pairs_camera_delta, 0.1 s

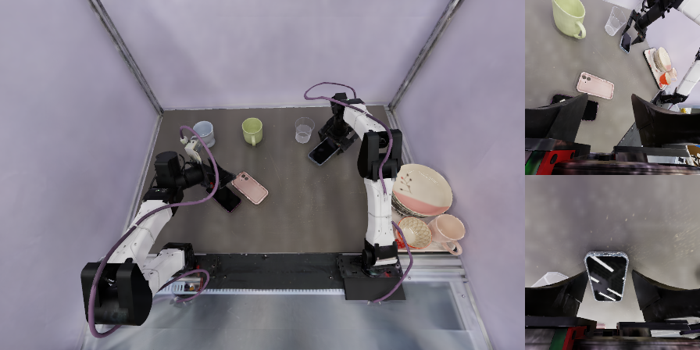R 303 -130 1018, 19 30 94, 68 65 -34, 87. L -129 -5 789, 72 -37 58, 66 14 -74, 87. Camera 857, -4 -48 -87

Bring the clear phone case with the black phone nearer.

R: position x=-19 y=+8 z=-8 rotation rx=-2.0 ry=-1.4 rz=+1.0 grip=+1 | L: position x=+0 y=+0 z=+0 grip=+1
